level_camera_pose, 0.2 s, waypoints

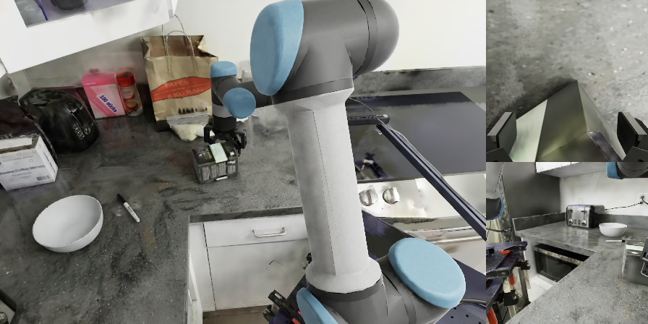R -59 673 790, -2 100 -7, 96 0 -26, 75. Camera 723, 0 67 74, 100 0 0
R485668447498600493596500474075

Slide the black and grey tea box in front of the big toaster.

R481668444499600493597500475075
